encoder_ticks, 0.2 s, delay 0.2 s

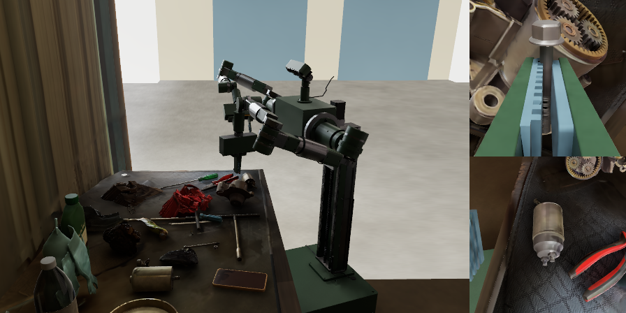R joints 27 27 -6 -140 115 38 -5, 229 -169 230, 15 80 -59, 98 -18 0, 66. L joints -24 80 -2 -106 -113 88 -15, 359 103 146, 3 -1 -100, -99 -13 -3, 4. Camera 947 1676 818, -32 -88 -34, -94 34 0
2356,2353,1975,451,3357,2480,1993,66,1775,2964,2029,837,767,3051,1882,4

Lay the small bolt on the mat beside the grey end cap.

2356,2353,1975,451,3357,2480,1993,66,1764,3014,2016,848,748,3054,1865,0
